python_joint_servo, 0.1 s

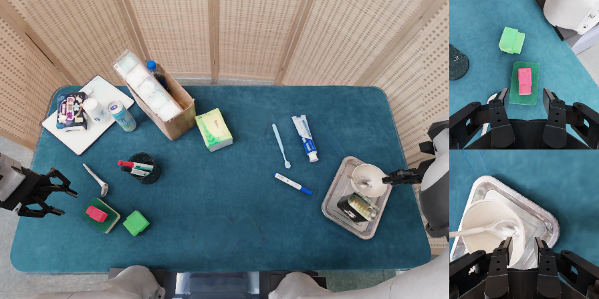R joints -10 23 -36 -128 35 127 -116, 363 -565 77, 1 33 -95, -1 -95 -33, 30. L joints 4 -11 41 -150 -2 116 116, 238 442 153, -21 -41 -89, -89 45 1, 46. Camera 151 -4 855, 36 0 -93, 4 -100 2
right.servo_j([-0.166, 0.398, -0.635, -2.233, 0.604, 2.216, -2.020])
right.gripper.move(0.030)
left.servo_j([0.073, -0.193, 0.717, -2.625, -0.036, 2.018, 2.021])
left.gripper.move(0.046)

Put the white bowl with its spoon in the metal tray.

right.servo_j([-0.153, 0.319, -0.676, -2.200, 0.508, 2.119, -1.945])
